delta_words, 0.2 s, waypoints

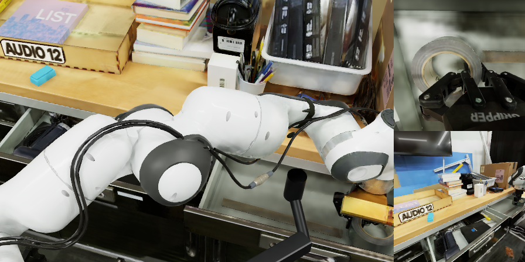R 378 986 676, -2 100 -1, -96 -1 29, 22. Camera 1204, 0 70 71, 100 0 0

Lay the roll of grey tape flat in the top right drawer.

R right 9 down 1 near 5 cw 1 tipright 1 close 22
